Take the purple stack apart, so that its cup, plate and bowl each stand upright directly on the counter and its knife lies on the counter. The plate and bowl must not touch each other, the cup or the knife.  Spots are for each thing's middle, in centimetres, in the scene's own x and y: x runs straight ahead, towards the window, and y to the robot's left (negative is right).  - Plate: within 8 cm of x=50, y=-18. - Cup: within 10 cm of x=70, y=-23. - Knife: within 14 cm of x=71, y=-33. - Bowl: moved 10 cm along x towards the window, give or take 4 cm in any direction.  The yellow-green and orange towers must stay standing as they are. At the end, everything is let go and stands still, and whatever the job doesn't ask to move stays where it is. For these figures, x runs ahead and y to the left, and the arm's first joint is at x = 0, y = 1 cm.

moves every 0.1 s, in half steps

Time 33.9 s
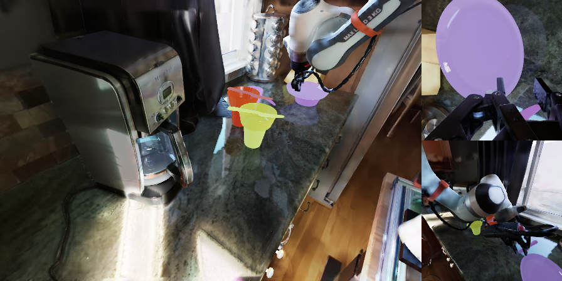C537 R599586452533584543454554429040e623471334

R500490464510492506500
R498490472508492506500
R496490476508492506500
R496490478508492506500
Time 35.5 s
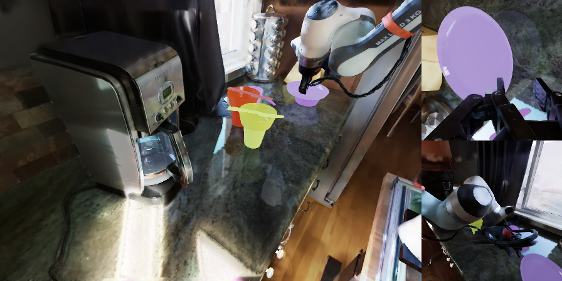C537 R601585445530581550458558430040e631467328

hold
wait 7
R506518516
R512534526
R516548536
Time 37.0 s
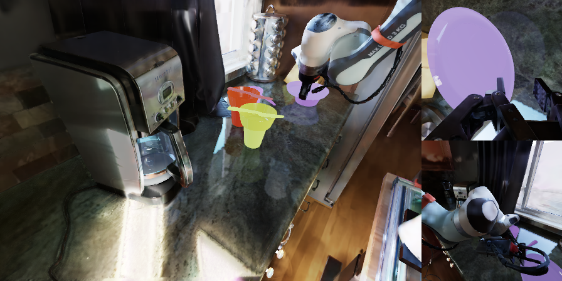C537 R605594449529582549458557429040e625470334

R512540544
R506528534
R502518528
R500508520502502500460
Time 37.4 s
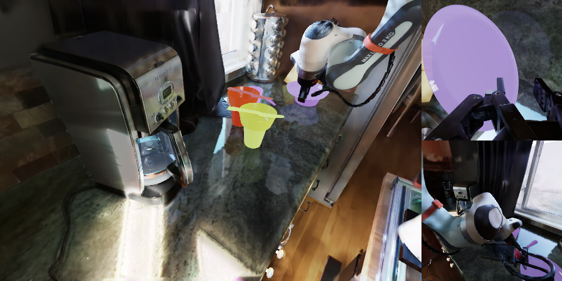C537 R606598452530582550459558430039e621472337

R500504518502502500460
R500502516502502500462
R500502514500502500472
R500504512500500500482
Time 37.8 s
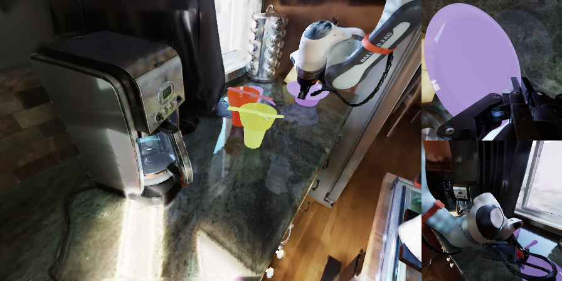C537 R607598453530581550458558430007e621473338

R498504508500500500492
R498504504500500500493
R496504500498500500493
R496504496498500500493
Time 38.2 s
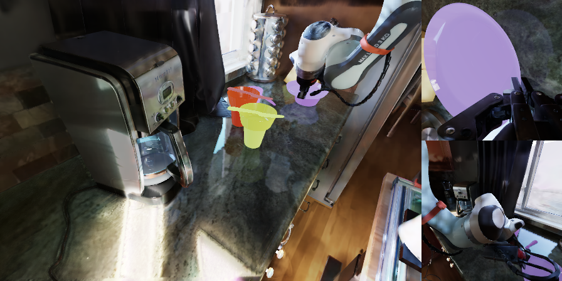C537 R606598454530581550459559431006e620473339

R498504496
R500504494
R500504494
R500504494
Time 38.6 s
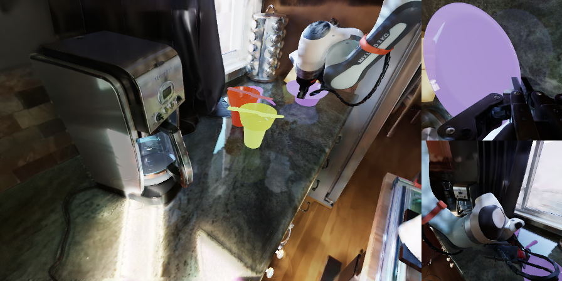C537 R606598454530581550458559431006e620473339

R500488494
R502474496
R502452496
R504432496
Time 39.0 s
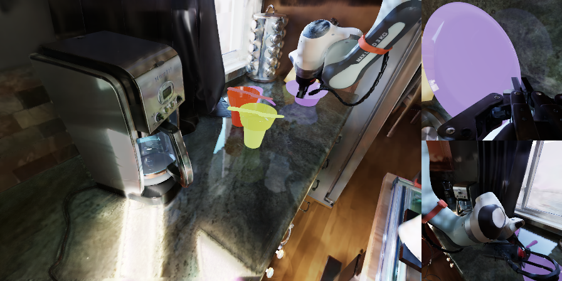C537 R605597454529582550458558430006e620473338

R506436496
R510446494
R512460492
R512472490
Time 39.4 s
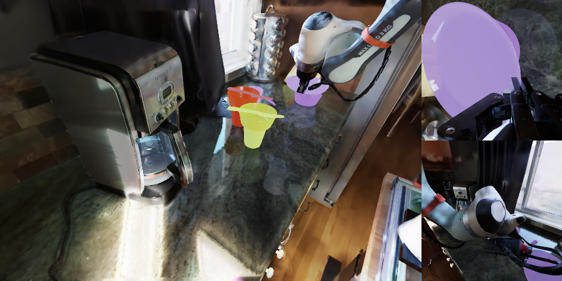C537 R605592455529582550458558430006e623472336

R512478490
R512478490
R510480490
R506484492
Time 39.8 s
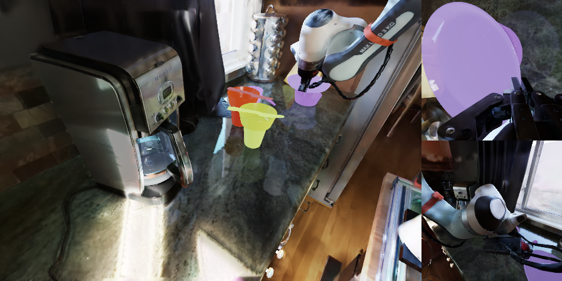C537 R606590455530581550458558430006e624471335

R504492492
R502498494
hold
hold
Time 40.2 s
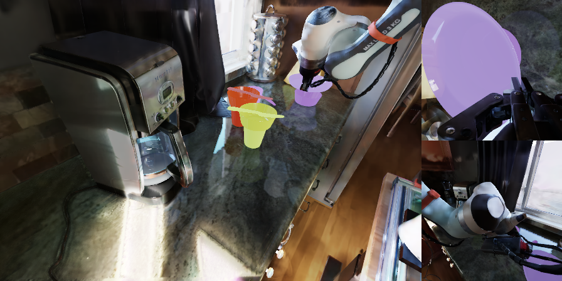C537 R607589453530582549458558430006e626470334

R498502504
R498502504
R498500504
R498500504
R498500504
R500500506
R500500506
R500500506
R490502482502494500494
R480502460500488500494
R467504432500482502494
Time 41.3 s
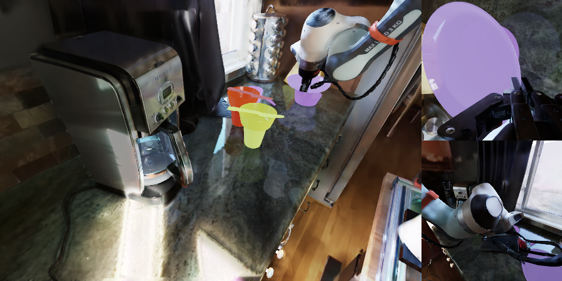C537 R605590452530581551463559428006e626470333

R461504410498478506494
R459500402498478508494
R459498396498476510494
R457496394498476510494
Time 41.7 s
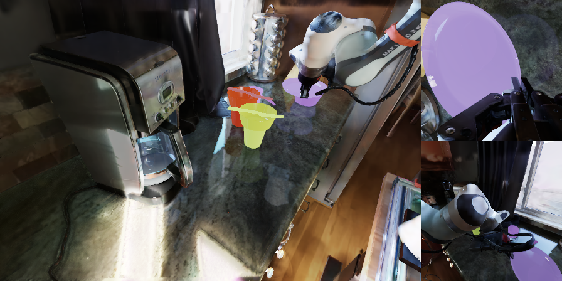C537 R599591440524581553473558423006e631468328

R457496392498476510494
R455498390498476510494
R455498390498476510494
R457498392498476510494
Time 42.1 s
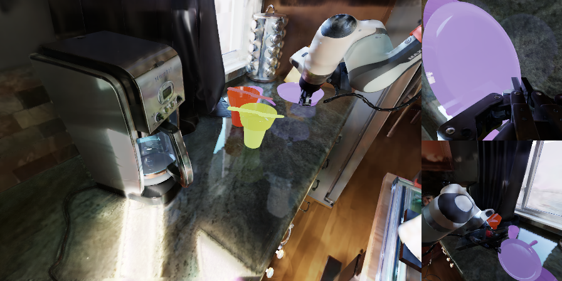C537 R592592427517582555484557420006e639466323

R457500394496476510494
R459504394496474510494
R459506396496474510494
R461528404498476510494
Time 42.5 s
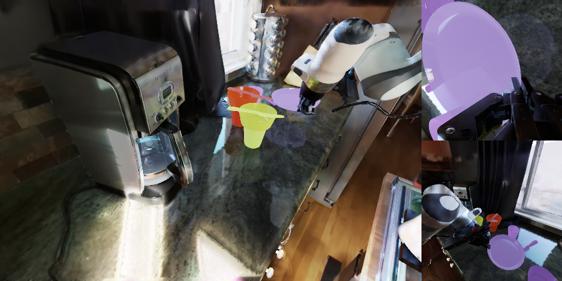C537 R587593414509582556495556418006e644465318

R467542416498482510494
R471552430496486508494
R477544450496492508494
R482544468496496508494
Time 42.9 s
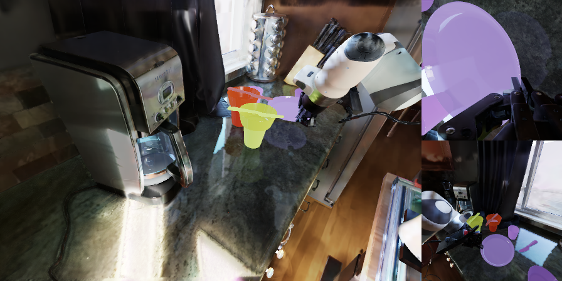C537 R584598405503582557501557418006e644465318

R486546480496500508494
R488546484496500506494
R488544488494502506494
R486534492494502506494
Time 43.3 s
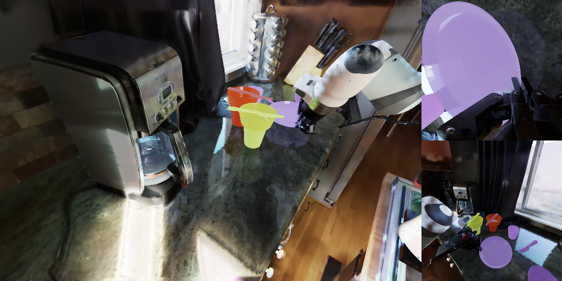C537 R584603403503582557501557418006e640465320

R484530496496502506494
R484528496496502508494
R486528496496502508494
R486526494496500506494
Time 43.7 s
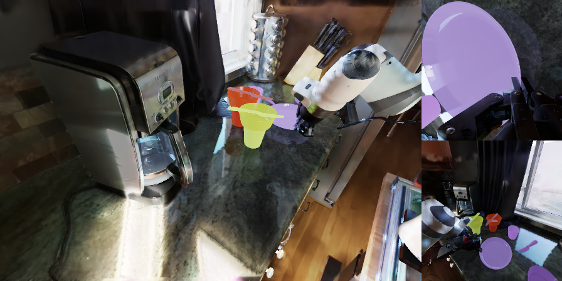C537 R584606403503582557501557418006e637465322

R488526494496500506494
R486522494496502506494
R486520494496502506494
R486516494494502506494
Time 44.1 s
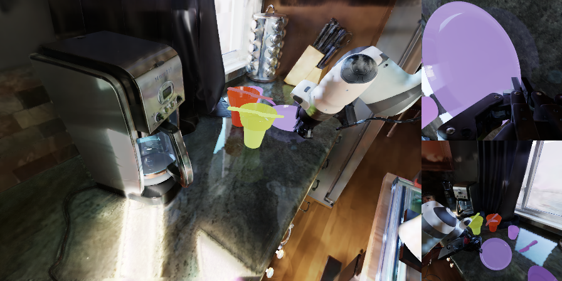C537 R584608403503582557501557418006e635466323

R486514492494502506494
R488512492494502508514
R488512492496502508514
R488510492496502506513
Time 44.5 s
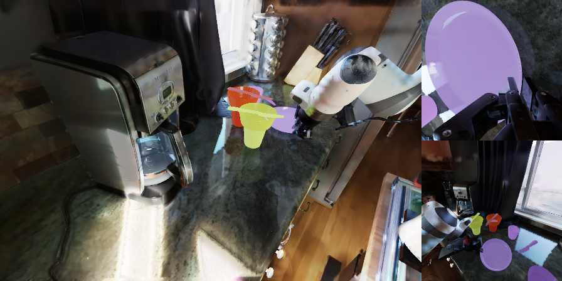C537 R583608403502582556500556417017e634466323

R492510494496500504505
R496508496
R498506498
hold
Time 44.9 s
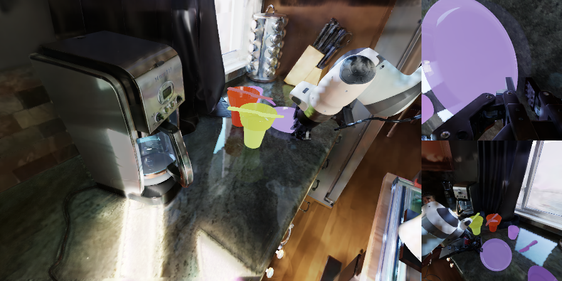C537 R582610402501583555499555417019e633466324

hold
hold
R504498500
hold
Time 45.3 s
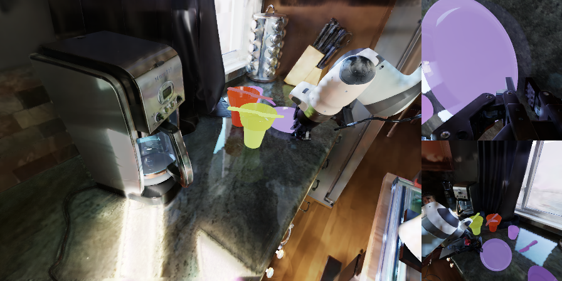C537 R582610403501583555500555417019e633466324

hold
hold
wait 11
R500474482498504502500
R500450466494506502500
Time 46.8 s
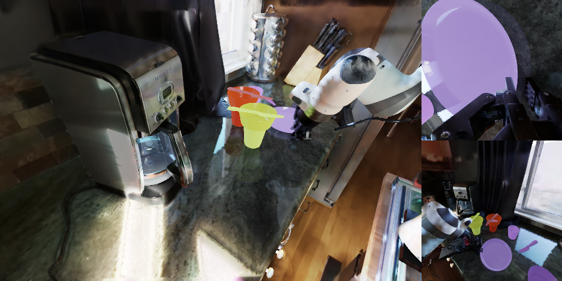C537 R581609402501584554498554416019e635466323

R512414464488510502520
R530384470484514500520
R548402503484512498518
R556432529484510498509
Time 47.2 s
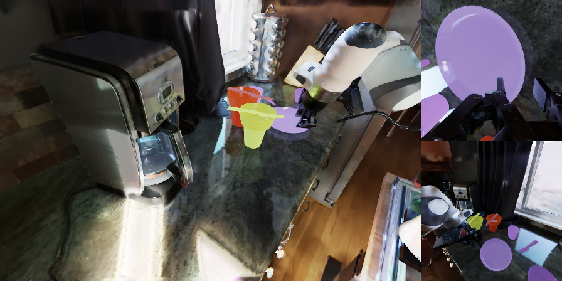C537 R583595401502587549491549413040e648465315

R561466551484508498500
R551492547486506496500
R545500560488506496500
R539500572488506496500
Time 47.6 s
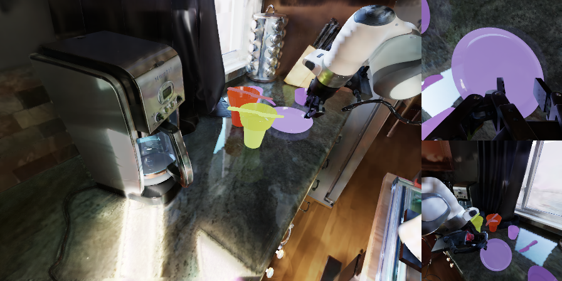C537 R590591407503589545487545412040e654465313

R539500586486506496500
R531504578488504496500
R529504582490504496500
R525506586488504496500
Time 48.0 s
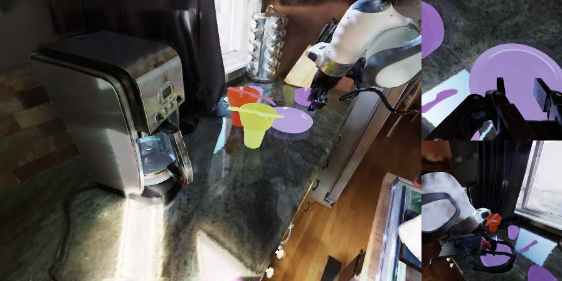C537 R597590418505592540482540410040e652465316

R527506594488504498500
R519506582490502498500
R521506586492502496500
R523506590490504496500
